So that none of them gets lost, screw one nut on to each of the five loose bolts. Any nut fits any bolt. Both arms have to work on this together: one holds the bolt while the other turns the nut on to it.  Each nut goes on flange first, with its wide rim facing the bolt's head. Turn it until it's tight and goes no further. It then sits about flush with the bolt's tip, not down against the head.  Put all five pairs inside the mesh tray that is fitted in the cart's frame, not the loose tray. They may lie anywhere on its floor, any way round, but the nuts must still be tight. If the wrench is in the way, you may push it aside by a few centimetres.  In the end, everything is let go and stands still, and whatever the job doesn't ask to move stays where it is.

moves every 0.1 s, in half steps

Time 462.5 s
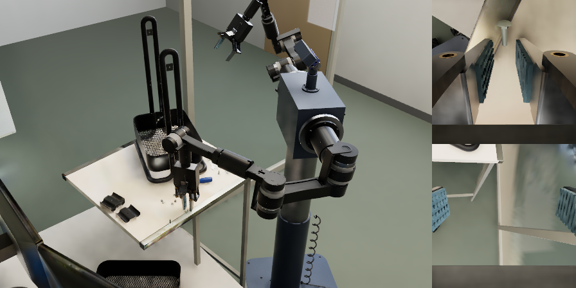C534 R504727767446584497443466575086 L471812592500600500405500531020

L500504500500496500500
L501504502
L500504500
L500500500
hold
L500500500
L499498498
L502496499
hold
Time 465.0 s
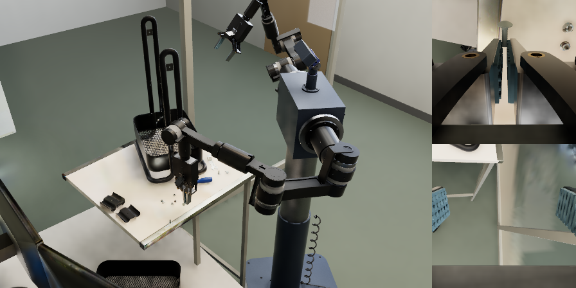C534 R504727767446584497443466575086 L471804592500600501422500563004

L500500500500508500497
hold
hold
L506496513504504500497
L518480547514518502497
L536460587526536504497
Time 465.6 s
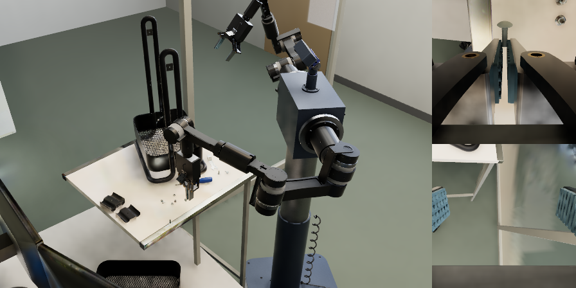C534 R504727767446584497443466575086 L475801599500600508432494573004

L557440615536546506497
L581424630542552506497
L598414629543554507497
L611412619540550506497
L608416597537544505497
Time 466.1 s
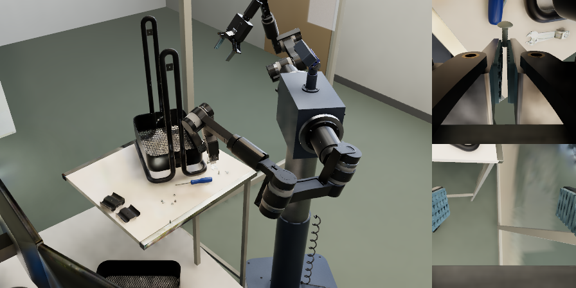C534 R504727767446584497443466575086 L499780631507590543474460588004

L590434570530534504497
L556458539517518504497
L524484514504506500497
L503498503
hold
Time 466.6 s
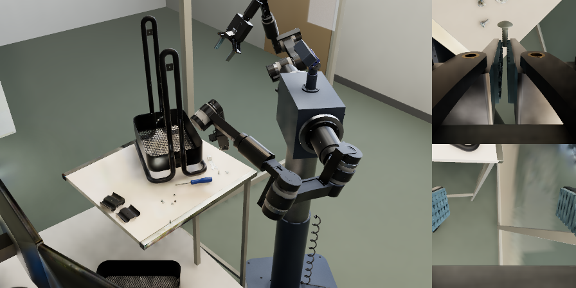C534 R504727767446584497443466575086 L509772639511585552485450585004

hold
hold
R500500500525460502460
R500500500551420502460
R500500500555412502460
R500500500554412504470
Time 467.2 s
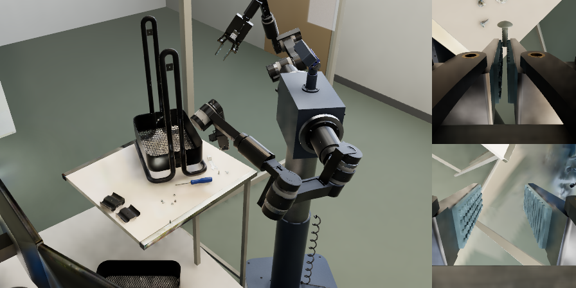C534 R504727768446584497416447516032 L509772639511585552485450585004

R500500500554412504490
R501500502555412502500
R500500500555412502500
R500500500556410504500
R500500500529452502500
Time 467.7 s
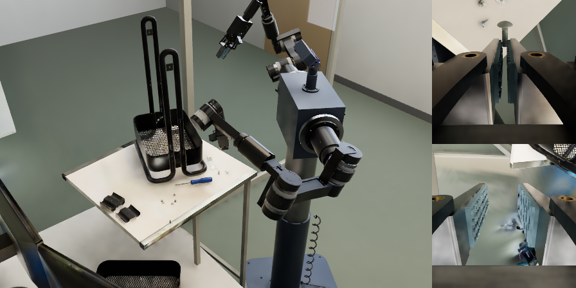C534 R504726768446584497442461428026 L509772639511585552485450585004

R500500500504494500500
hold
hold
R495502493500496500500
R483506470501488497500
R468516442502476495500
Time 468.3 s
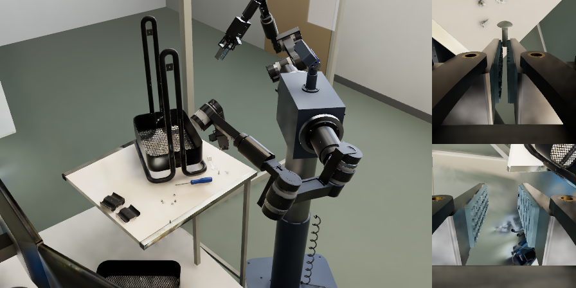C534 R501727763448585494448463423026 L509772639511585552485450585004

R455528413504464494500
R448542383500454491500
R452556357497448488500
R461568336492444486500
R472580316485440485500
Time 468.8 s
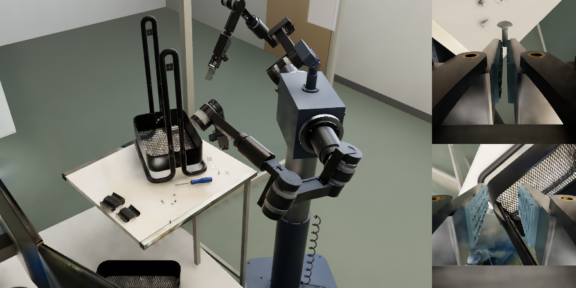C534 R490739732461588473481464409026 L509772639511585552485450585004

R488586304478442484500
R507586298471448480500
R522582300464454479500
R528572311461462480500
R533564326461470480500
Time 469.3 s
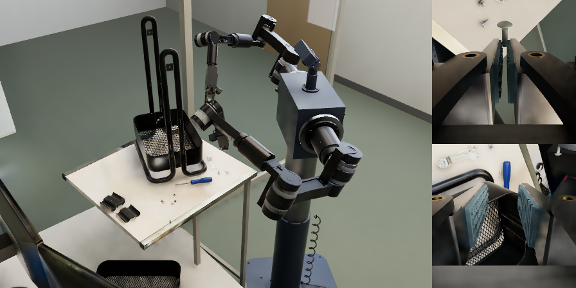C534 R492760674498575434516436425026 L509772639511585552485450585004

R535554345463478479500
R532544364465486480500
R526536390469494483500
R519528413474498485500
R515522439482500488500
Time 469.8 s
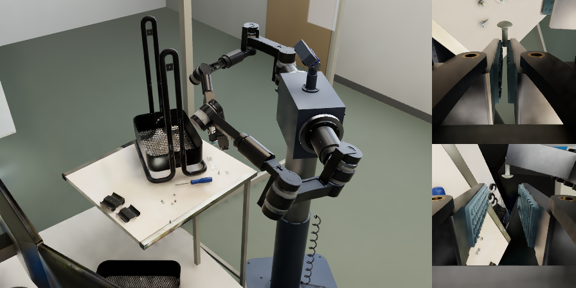C534 R498770644514553416512415449026 L509772639511585552485450585004

R507514466490500493500
R503506488
hold
hold
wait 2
R503502497
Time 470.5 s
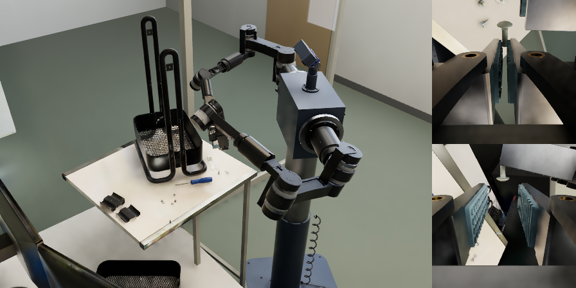C534 R499771641515550415510413451026 L509772639511585552485450585004

R506506493
R505506491
R506504493
R506504493
R504504494
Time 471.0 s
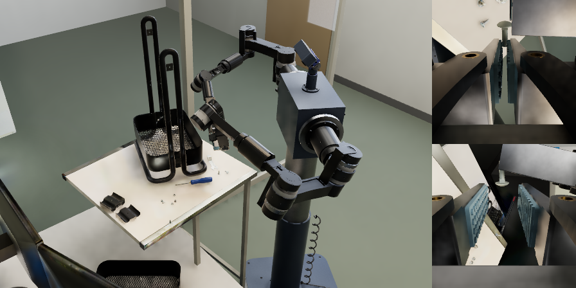C534 R500772639515550415510413451026 L509772639511585552485450585004

R504504494
R503504497
R503504497
R503504497
R503502497
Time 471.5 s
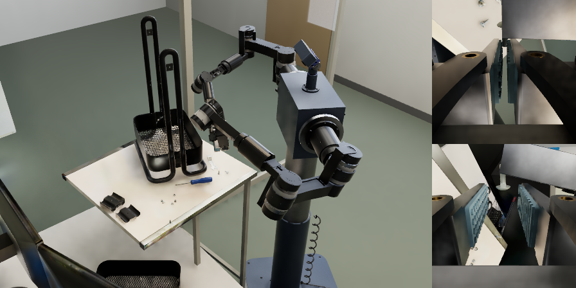C534 R501773638515550415510413451026 L509772639511585552485450585004

R503502497
R503502497
R503502497
R503502497
R503502497
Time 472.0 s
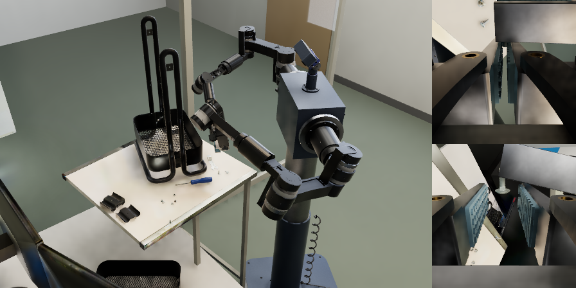C534 R501773637515550415510413451026 L509772639511585552485450585004

R503504497
R503504497
R501502497
hold
R502500499502500499474
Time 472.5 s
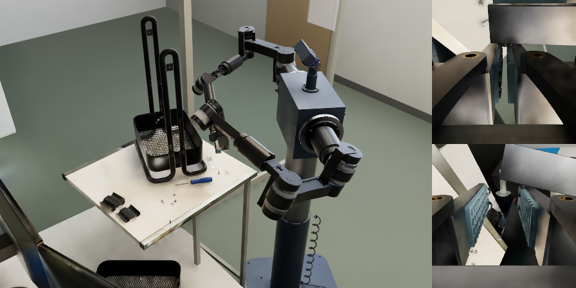C534 R502774636515550415510413451021 L509772639511585552485450585004

R500500500502500499474
R500500500500500500485
R500500500500500500490
R500500500500500500490
R500500500500500500490
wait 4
L500500500500500500518
L500500500500500500518
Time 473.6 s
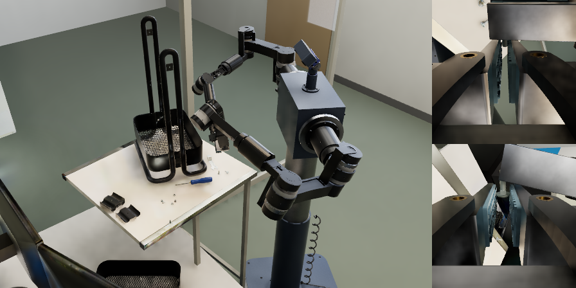C534 R502774636515550415510413451011 L509772639511585552485450585011

L500500500500500500516
L500500500500500500505
hold
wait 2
L495474485
L493448468
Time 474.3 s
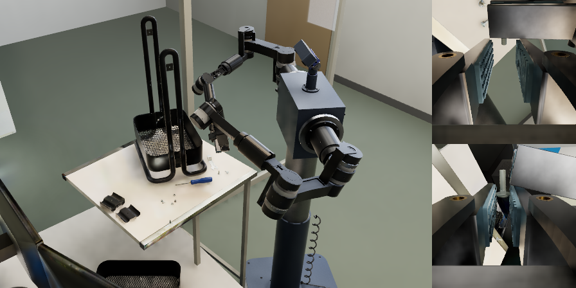C534 R502774636515550415510413451011 L509769637511585552485450585020

L496466480496458476500
L498492496492418451500
L500500500490412448500
L500500500489412446500
L500500500489412446500
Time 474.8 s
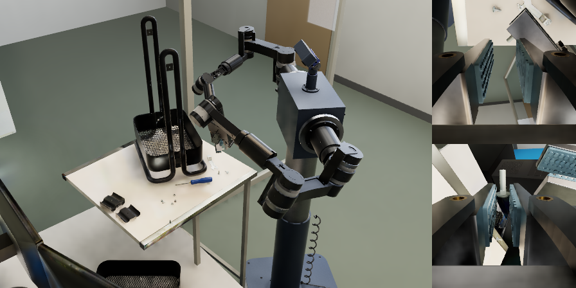C534 R502774636515550415510413451011 L508766635511585552419477555020

L502500499489412446500
L500500500489412446500
L500500500487412447500
L500500500493452470500
L500500500500494496500
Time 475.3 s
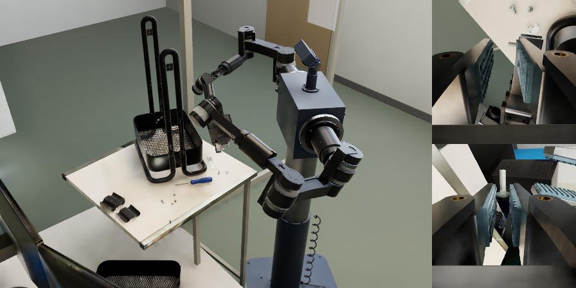C534 R502774636515550415510413451011 L508766635511585552403521485020

hold
hold
R490480526506508499490
R481460552511516500490
R475450561512518501490
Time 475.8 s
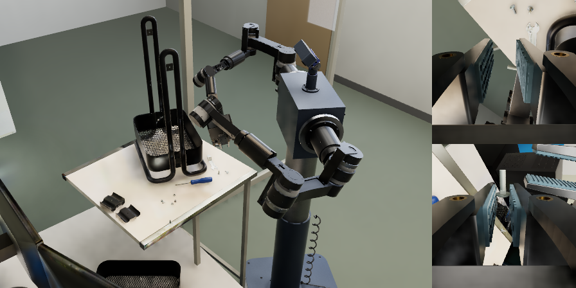C534 R500769643509554416505416446011 L508766635511585552403521485020

R476450565512518501490
R486470537509536466490
R493492510505554428490
R500500500505556421490
R500500500504556420490
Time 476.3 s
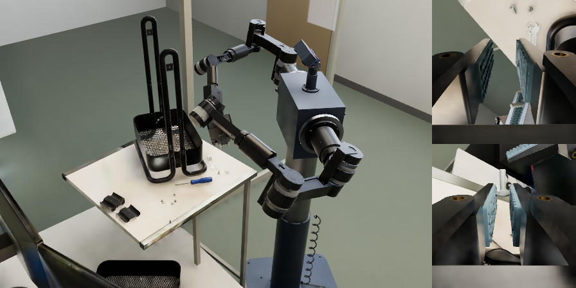C534 R497764650503558418449431449011 L508766635511585552403521485020

R500500500504556420490
R500500500504558420490
R500500500505556421490
R500500500504556420490
R500500500502530455490
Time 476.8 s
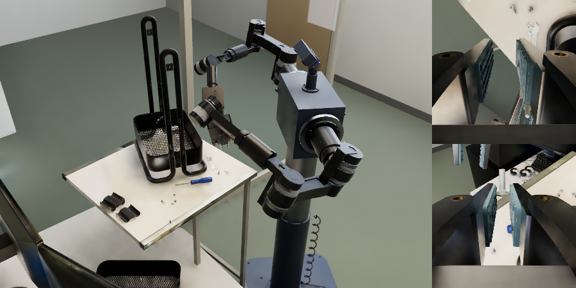C534 R497764650504558418400499495011 L508766635511585552403521485020

R500500500501506493490
hold
hold
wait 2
L491504500498496501500
L471512498496490500500
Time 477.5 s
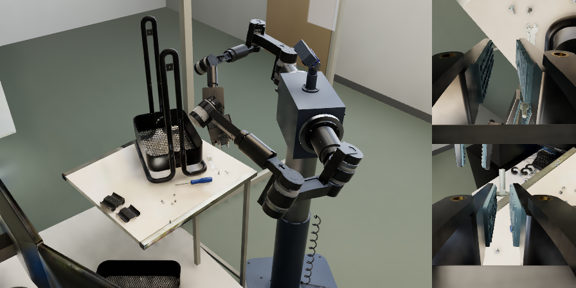C534 R498764650504558419400501496011 L506766635510585551404521483020

L443524494490482498500
L422538491487476495500
L407550486482470495500
L395560480480462494500
L396570476478458494500
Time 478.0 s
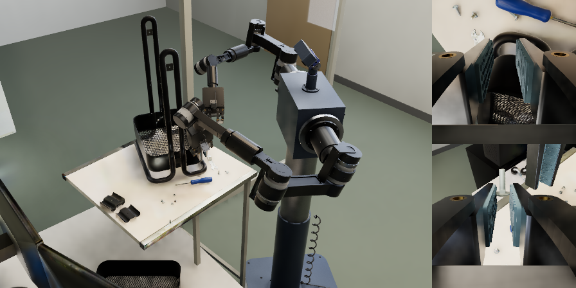C534 R498764650504558419400501496011 L485777632502591541412521457020

L399574470476456495500
L409578468475454493500
L423580464475454493500
L439576461476458495500
L454568459477460497500
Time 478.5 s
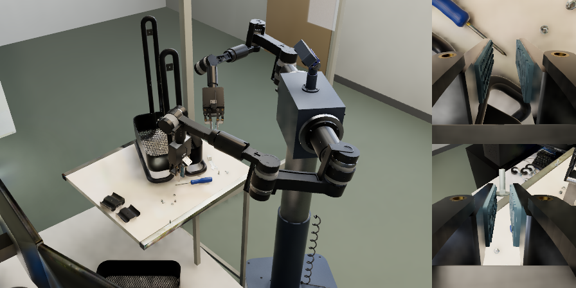C534 R498764650504558419400501496011 L460799620493598516444509418020

L468562462479464496500
L479550468483472496500
L490536478488480497500
L497520488493488499500
L500508496
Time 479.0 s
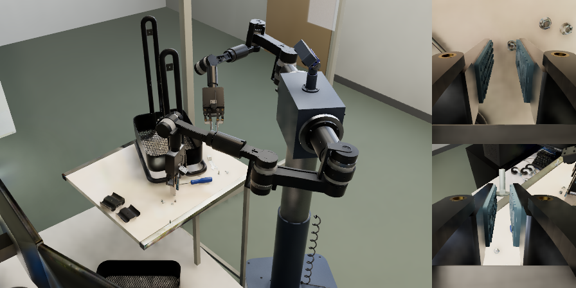C534 R498764650504558419400501496011 L456809614493600503462500408020

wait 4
L499502498
hold
L498502496
L498502496
L498502496
L498504496
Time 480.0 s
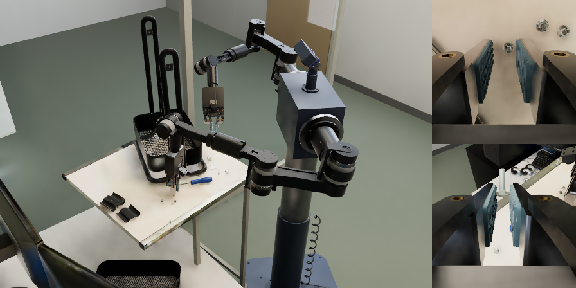C534 R498764650504558419400501496011 L456809613494600503462500407020

L498504495
L496502495
L497502497
L499504498
L500506500
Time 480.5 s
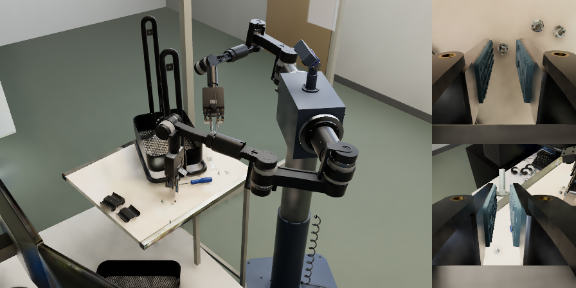C534 R498764650504558419400501496011 L456810612494600503462500407020

L500506500
L500504500
L500504500
L500506500
L499506498
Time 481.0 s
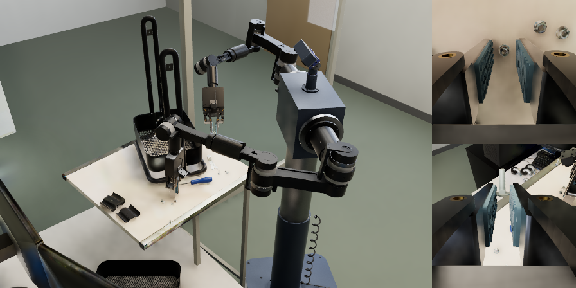C534 R498764650504558419400501496011 L456811612494600503462500407020

L499504498
L500504500
L500504500
hold
L500504500
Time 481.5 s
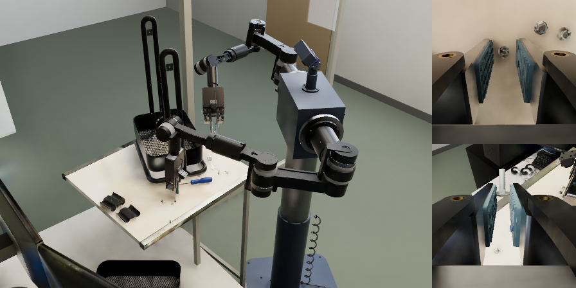C534 R498764650504558419400501496011 L456812612494600503462500407020

L500504500
L500504500
L499504498
L500500500
hold
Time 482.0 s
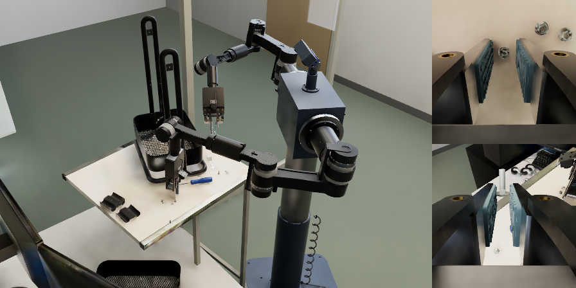C534 R498764650504558419400501496011 L456813612494600503462500407020

hold
hold
L500500500500500500480
L500500500500500500480
L500500500500500500489
L500500500500500500492
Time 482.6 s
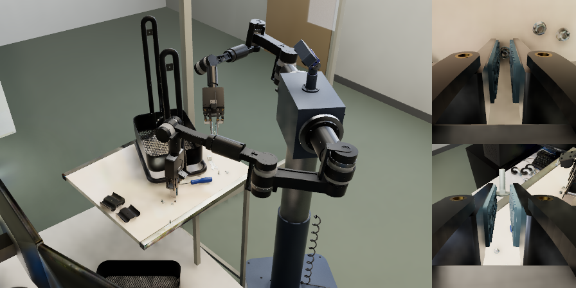C534 R498764650504558419400501496011 L456813612494600502463500407009

L500500500500500500492
L500500500500500500492
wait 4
L500464500
L500428500
L532428512508510503492
L564440526513518505492
L575444526516522506492
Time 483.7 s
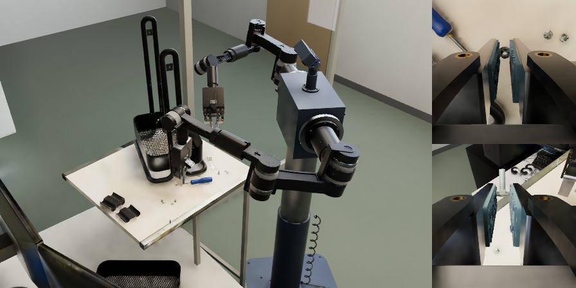C534 R498764650504558419400501496011 L465798616492599510454505411009

L573444527518522505492
L573446527516522506492
L570444526516520506492
L571442528518522505492
L571444528518522505492
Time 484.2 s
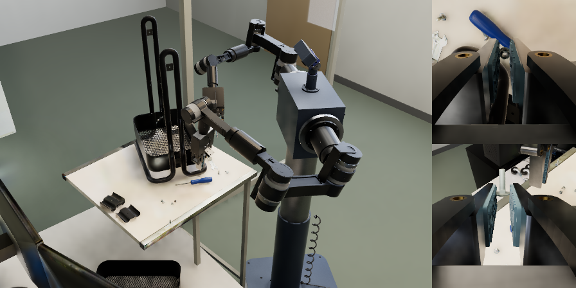C534 R498764650504558419400501496011 L485783624491596527436515425009

L571444528516520506492
L574444529516520506492
L574442529516522506492
L574442529518522505492
L540468515513472485492
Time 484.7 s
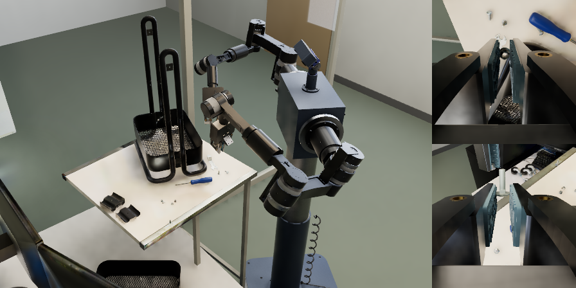C534 R498764650504558419400501496011 L503769632493590542427525436009

L505492502509424466492
L500500500507416462492
L502500499506416460492
L500500500508416459492
L500500500508414459492
